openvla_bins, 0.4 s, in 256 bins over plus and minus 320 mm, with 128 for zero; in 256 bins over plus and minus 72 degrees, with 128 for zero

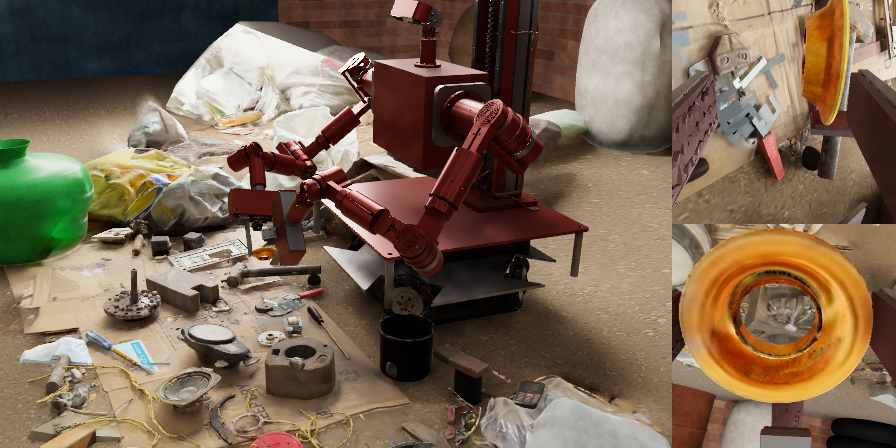R -184 70 1874, 12 90 -42, 92 5 38, 67. L -156 69 1815, -33 46 82, -17 -89 43, 48. Camera 898, 0 -94 -34

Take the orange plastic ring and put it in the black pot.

128 128 128 128 128 128 73 125 124 131 129 128 132 130
